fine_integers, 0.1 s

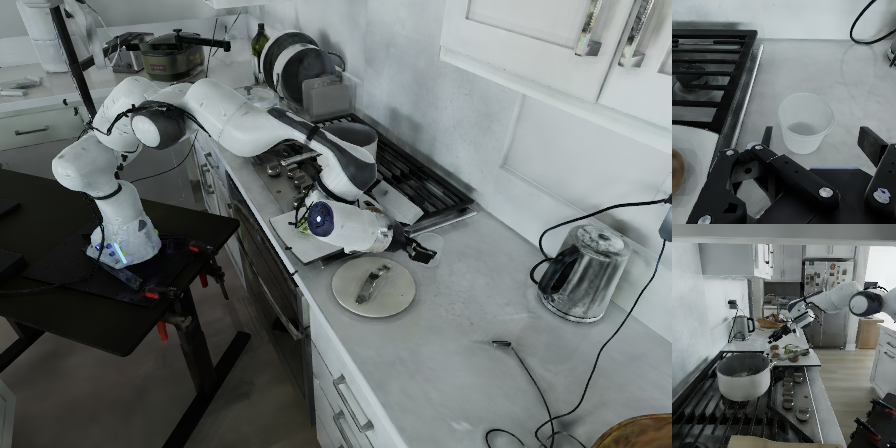R 859 76 69, 54 64 -54, 76 -65 -1, 87. Camera 905 -755 744, -25 76 -61, 95 31 0
85920,7568,6880,-22320,-10146,-12034,8700

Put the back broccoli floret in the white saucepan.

81432,6578,11310,-21688,-11951,-11749,8656
